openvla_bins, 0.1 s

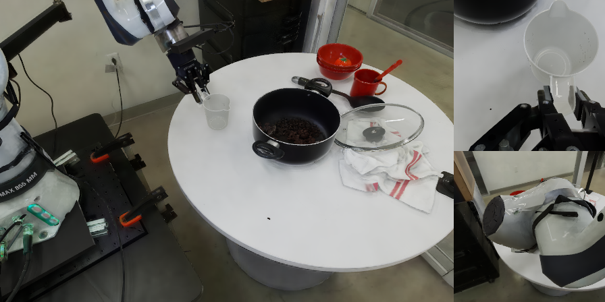R -74 -164 889, 44 84 33, -69 55 -47, 25. Camera 646, -3 -67 -75

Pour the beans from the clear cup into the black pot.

128 129 130 127 129 128 0
